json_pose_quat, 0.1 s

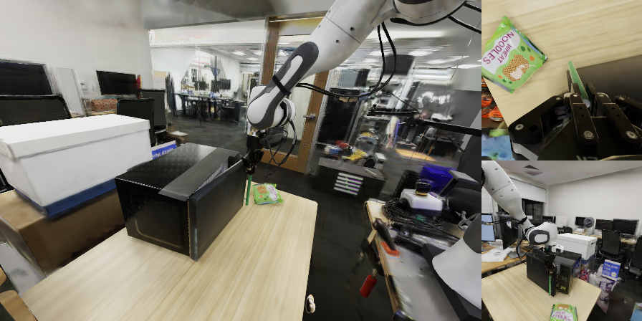R 595 -221 219, 2 0 -100, 24 97 1, 15. Camera 360 421 561, 38 -84 -40, -89 -44 8
{"arm": {"position": [0.595, -0.221, 0.219], "rotation": [0.008, 0.119, 0.993, 0.002], "gripper": 0.015}}

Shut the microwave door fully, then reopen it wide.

{"arm": {"position": [0.502, -0.196, 0.227], "rotation": [0.007, 0.196, 0.981, 0.001], "gripper": 0.000}}
